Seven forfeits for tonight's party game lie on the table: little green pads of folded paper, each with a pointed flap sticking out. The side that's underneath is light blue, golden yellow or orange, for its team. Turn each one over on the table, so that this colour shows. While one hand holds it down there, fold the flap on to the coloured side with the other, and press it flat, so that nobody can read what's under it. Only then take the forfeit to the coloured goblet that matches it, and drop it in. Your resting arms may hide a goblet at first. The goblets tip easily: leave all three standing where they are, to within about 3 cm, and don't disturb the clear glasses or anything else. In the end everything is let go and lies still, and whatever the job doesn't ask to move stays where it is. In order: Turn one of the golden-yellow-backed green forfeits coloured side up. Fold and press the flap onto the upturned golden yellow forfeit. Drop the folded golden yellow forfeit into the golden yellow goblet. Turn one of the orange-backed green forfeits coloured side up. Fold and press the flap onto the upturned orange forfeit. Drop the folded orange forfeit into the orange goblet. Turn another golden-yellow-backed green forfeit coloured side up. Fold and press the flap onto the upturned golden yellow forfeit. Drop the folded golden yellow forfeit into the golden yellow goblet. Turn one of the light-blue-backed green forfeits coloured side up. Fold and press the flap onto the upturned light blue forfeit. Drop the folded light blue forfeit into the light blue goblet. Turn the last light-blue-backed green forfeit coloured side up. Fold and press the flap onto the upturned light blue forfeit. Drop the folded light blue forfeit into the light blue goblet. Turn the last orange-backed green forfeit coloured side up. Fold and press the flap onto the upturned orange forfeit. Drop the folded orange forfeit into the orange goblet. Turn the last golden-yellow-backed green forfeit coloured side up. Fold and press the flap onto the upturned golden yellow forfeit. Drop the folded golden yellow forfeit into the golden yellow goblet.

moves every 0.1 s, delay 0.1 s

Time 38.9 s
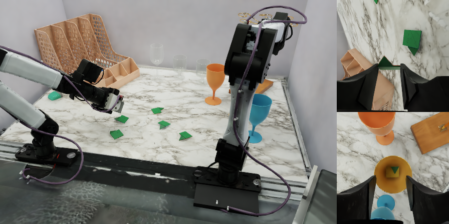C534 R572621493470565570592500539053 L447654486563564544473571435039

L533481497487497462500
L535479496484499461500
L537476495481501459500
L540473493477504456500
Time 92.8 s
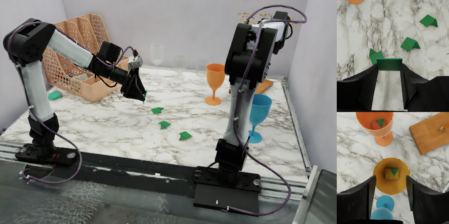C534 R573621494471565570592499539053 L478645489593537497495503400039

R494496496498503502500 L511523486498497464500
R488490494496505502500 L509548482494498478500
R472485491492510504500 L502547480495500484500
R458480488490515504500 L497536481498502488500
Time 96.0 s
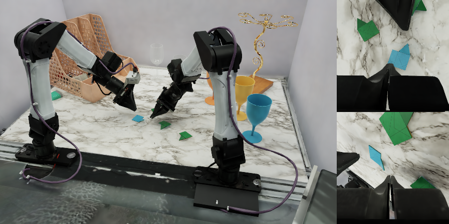C534 R484667482442579519576561477000 L467662491580559490485504401000

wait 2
R499506496499499499500 L505505501499501500500
R497511493497498499500 L509510502497501501500
R495514490496498498500 L509514503496502502500
R495515489496497498500 L508515503496501502500
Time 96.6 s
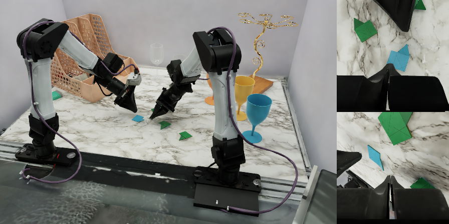C534 R483668481442580518576561477000 L468665490579560488483502401000

R496514493496498498500 L504511503497500501500
R498514497497499498500 L502509502498500501500
R498512502 L500507502498499501500
R497509505 L500507502
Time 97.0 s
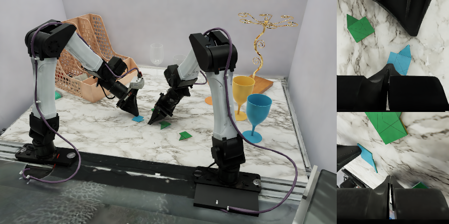C534 R481672478442581513577559476000 L469669490577561485482498402000

R496510506499499497500 L498507500
R495510507500499496500 L496506500498498501500
R493509508501498496500 L496505500
R494508508502498495500 L496504499
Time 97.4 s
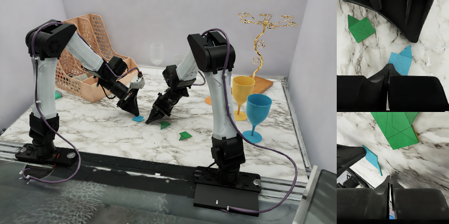C534 R478672479439578511575562476000 L469669491577561485482498402000

R494506508503498495500 L496504499
R494504509504498495500 L496504499
R495500510505499495500 L496504500
R494496511506499496500 L496504500
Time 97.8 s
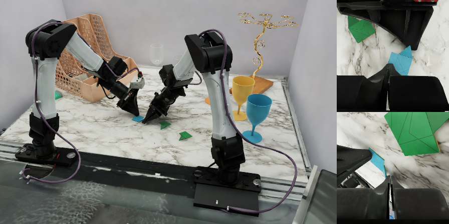C534 R475672480438578510575563479000 L469669491577561485482498402000

R493493512506499497500 L496504499
R492490514507499498500 L497504498
R493490515506499498500 L498504498
R496492513505499498500 L498504498
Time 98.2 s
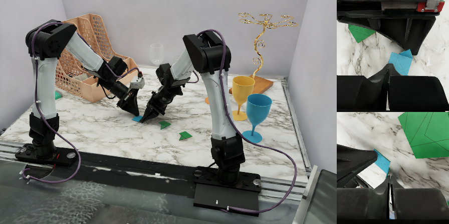C534 R473672481439578511576562481000 L469669491577561485482498402000

R499494512504500498500 L498504498
R501497509503500498500 L498504498
R502497509503500497500 L498504498
R502497508503500497500 L498504498
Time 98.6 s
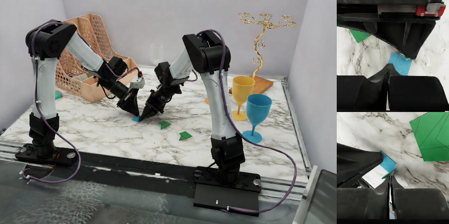C534 R472670482438578512576563483000 L469669491578561485483497401000

R502497508503500498500 L498504498
R498498507503500499500 L498504498
R496500506 L498504498
R496501504 L498504498
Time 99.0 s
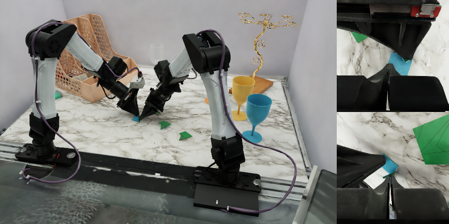C534 R472670484439578514577562485000 L469669491578561485483497401000

R494503503500499500500 L498504498
R493505501 L498504498
R494504501 L498504498
R496506500499499499500 L498504498
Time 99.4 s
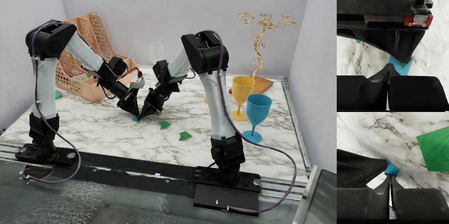C534 R470671485439578514577562485000 L469669491578561485483497401000

R497507500 L498504498
R498507499 L498504498
R499506498 L498504497
R500506497 L498504498
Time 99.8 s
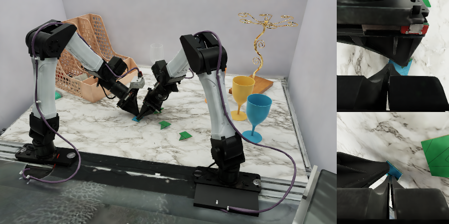C534 R469671486439578514577562486000 L469669491578561485483497401000

R500506497 L498504498
R500506497 L498504498
R500506497 L498504498
R500506497 L498504498
R500506497 L498504498
R500499497500500500500 L496498499501500500500
R500491497502500501500 L494492499503499499500
R502494495500500499500 L482489499502497499500
R504496494499501498500 L470487499501495500500
R510489495498506492500 L456475494497498502500
